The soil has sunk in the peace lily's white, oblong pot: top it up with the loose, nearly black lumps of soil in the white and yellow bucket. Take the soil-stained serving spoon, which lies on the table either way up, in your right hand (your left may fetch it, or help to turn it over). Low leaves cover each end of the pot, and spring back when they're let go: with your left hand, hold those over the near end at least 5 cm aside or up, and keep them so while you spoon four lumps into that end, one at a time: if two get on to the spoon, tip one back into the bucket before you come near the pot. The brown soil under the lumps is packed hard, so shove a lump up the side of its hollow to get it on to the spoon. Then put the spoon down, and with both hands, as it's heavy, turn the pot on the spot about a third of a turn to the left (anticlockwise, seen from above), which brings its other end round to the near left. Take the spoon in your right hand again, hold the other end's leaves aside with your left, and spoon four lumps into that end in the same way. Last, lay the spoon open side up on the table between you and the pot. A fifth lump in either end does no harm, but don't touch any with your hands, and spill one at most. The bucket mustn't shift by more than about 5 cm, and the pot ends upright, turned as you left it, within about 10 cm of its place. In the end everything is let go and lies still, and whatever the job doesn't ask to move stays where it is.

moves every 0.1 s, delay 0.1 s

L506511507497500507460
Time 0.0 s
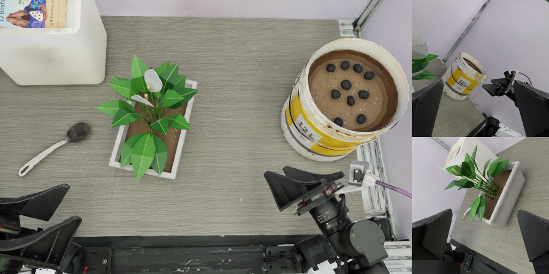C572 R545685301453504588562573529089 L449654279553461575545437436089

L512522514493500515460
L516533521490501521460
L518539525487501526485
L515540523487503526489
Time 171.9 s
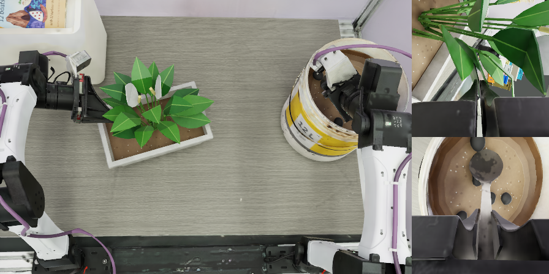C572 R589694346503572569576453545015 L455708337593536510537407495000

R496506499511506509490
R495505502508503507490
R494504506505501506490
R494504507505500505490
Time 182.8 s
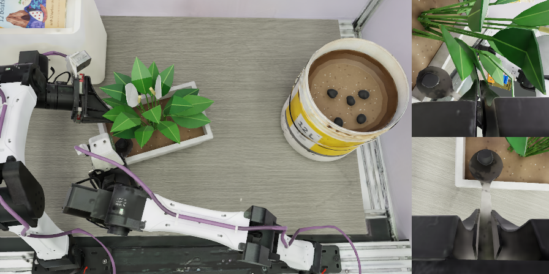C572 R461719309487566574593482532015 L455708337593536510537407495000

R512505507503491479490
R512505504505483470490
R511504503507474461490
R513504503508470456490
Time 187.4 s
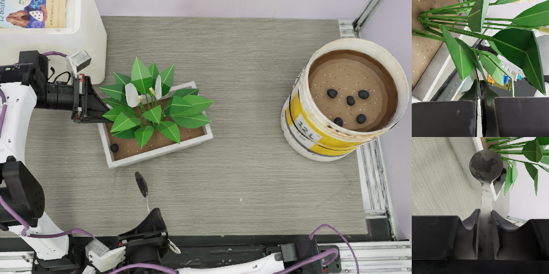C572 R482711281473545585514414549015 L455708337593536510537407495000

R541489497500501506490
R550490497499501505490
R540487498499501506490
R539484502499501507490
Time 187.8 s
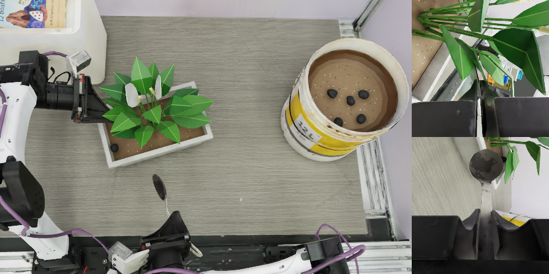C572 R492710280472545585516415550015 L455708337593536510537407495000

R540487506499500505490
R548489509499499503490
R548484513498499504490
R546481517497498504490
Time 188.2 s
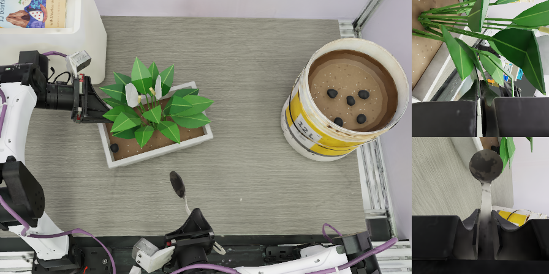C572 R503705282470544584521417551015 L455708337593536510537407495000

R543483520497498502490
R540486524496498500490
R537488526496498500490
R533489526495497500490
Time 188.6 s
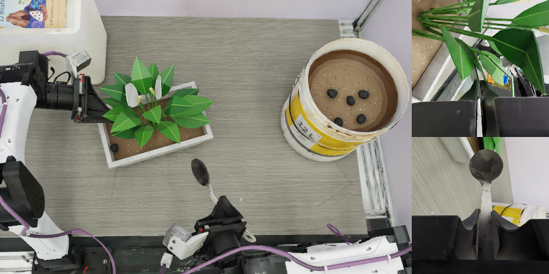C572 R517698288468544584526419553015 L455708337593536510537407495000

R530489524495496501490
R528488523495495502490
R526489521495495503490
R526489519494494504490
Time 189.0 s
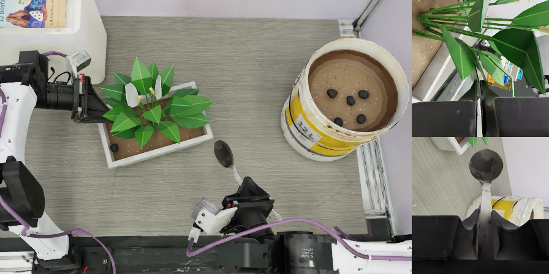C572 R531691298469546583529422555015 L455708337593536510537407495000

R525489518494493504490
R521489516494492505490
R519486514495490507490
R517481514496489509490
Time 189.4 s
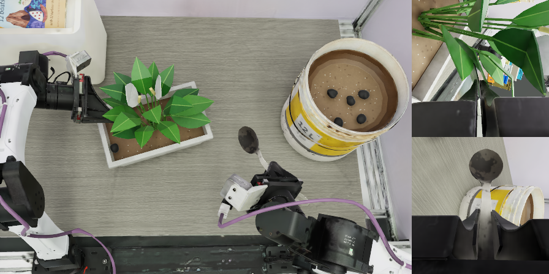C572 R542689304471550582532425558015 L455708337593536510537407495000

R513478512497488510490
R513475512499487511490
R512476511500487511490
R513476511501487511490
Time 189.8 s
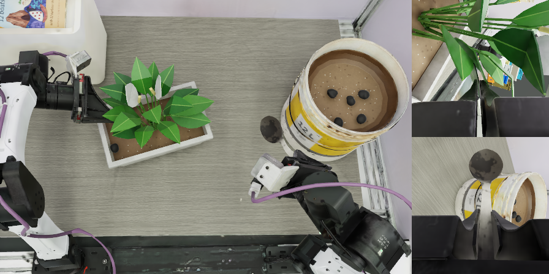C572 R555685310472553580540431560015 L455708337593536510537407495000

R514477512502489510490
R513479511503489509490
R513481512503490508490
R505486511502489507490
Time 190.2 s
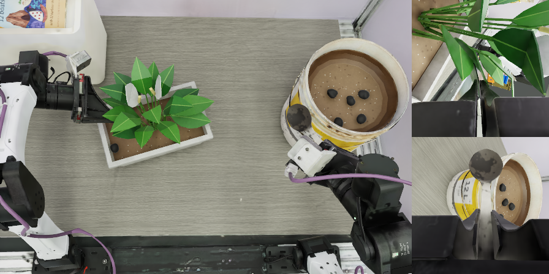C572 R569680314474551582549434557015 L455708337593536510537407495000

R508488512503491507490
R512489513503493506490
R520488514504497506490
R516487513505497505490
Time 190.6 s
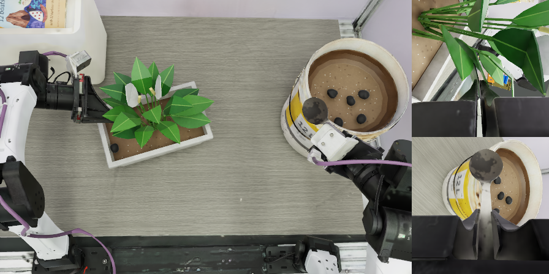C572 R578679318476552582555438556015 L455708337593536510537407495000

R516492513503498505490
R519496513502500505490
R526497514501503506490
R522495512502502505490
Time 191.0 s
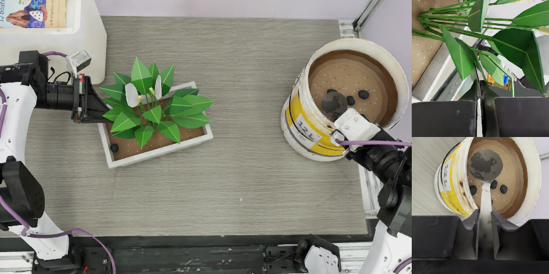C572 R589680322481555581562442553015 L455708337593536510537407495000

R521499514499501504490
R520502514497500503490
R521503515495501502490
R522505513495502502490
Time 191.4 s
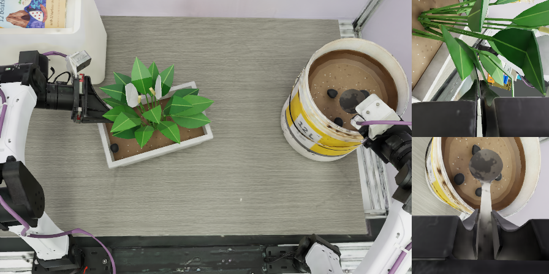C572 R599682325486559579568447551015 L455708337593536510537407495000

R513502508
R507501507493502500490
R503501509488504499490
R501499508490504499490
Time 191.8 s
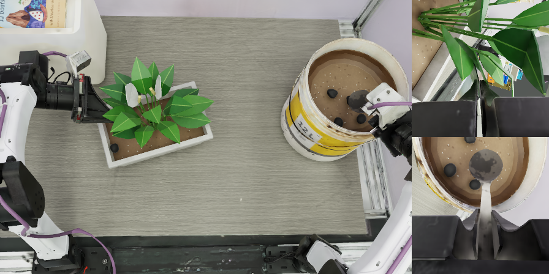C572 R605684328490566574570452553015 L455708337593536510537407495000

R496503509491503500490
R494503505493502501490
R492497507495501501490
R492496510496500502490
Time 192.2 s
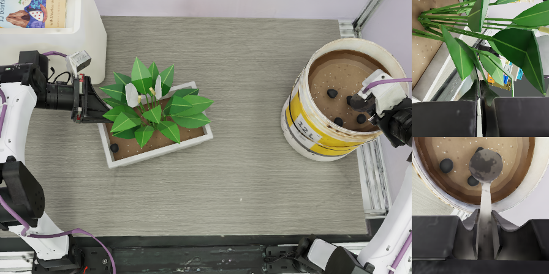C572 R605685331494575566570456556015 L455708337593536510537407495000

R492498510496500502490
R491499509496500502490
R491498509497500502490
R491498506499500503490
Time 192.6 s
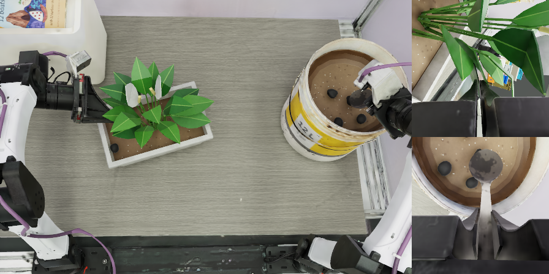C572 R605685334496579561570459559015 L455708337593536510537407495000

R493498504500500503490
R493498502501499503490
R493497503502499503490
R492496504503498503490
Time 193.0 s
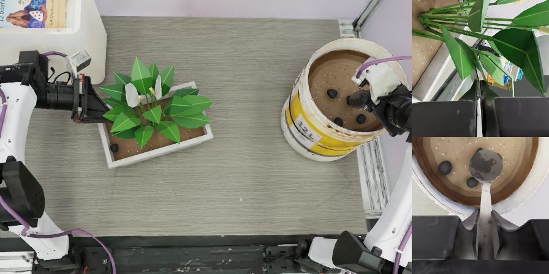C572 R605685334497581559570460559015 L455708337593536510537407495000

R492496504503498504490
R493496504503498503490
R494497504503498503490
R494497504502498503490
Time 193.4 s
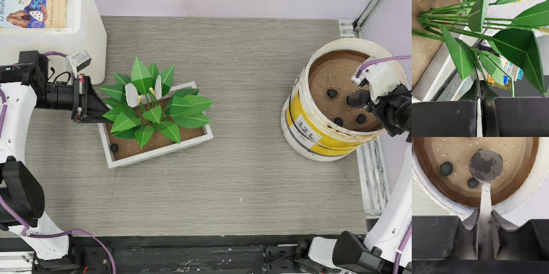C572 R604685334496580559571460559015 L455708337593536510537407495000

R496498503502498502490
R498498503
hold
hold
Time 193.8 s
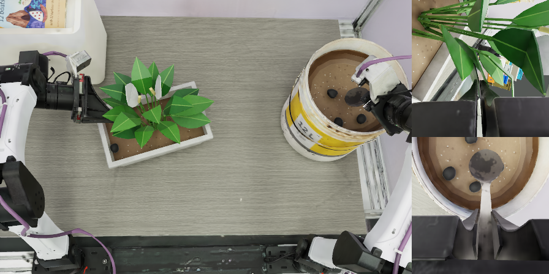C572 R603685334493579560571461559015 L455708337593536510537407495000

hold
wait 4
R500502501498502495490
R499503502495503490490
R498505503493503488490
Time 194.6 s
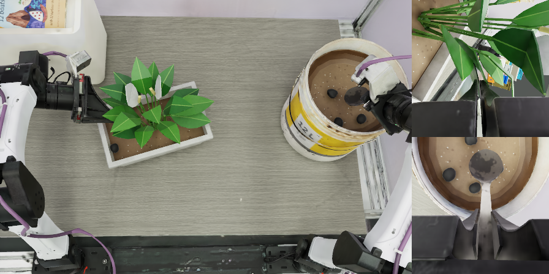C572 R601684335494580560569460560015 L455708337593536510537407495000

R499505502492504487490
R501504502492505487490
R500503501493505486490
R500503498495505489490
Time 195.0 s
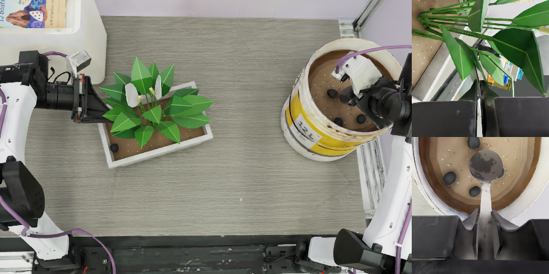C572 R599686338501583556564457563015 L455708337593536510537407495000

R503505495496504493490
R507507494497505496490
R508510494497505497490
R505510495498505497490
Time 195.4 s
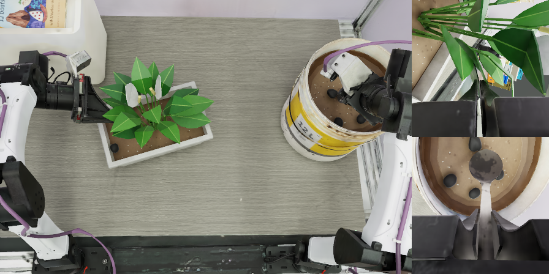C572 R597687339504584554562455565015 L455708337593536510537407495000

R503506495499505497490
R496502499500505497490
R489500502500504498490
R484500505500504498490
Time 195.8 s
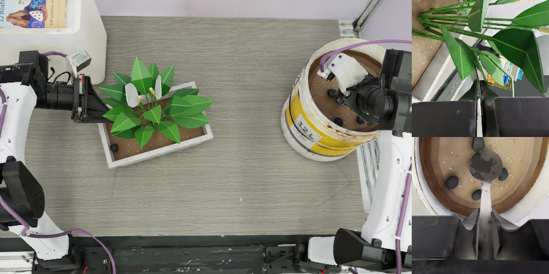C572 R596689340505585552562456565015 L455708337593536510537407495000

R484500507500505498490
R492500505500505498490
R494499506500506497490
R495499505500505497490
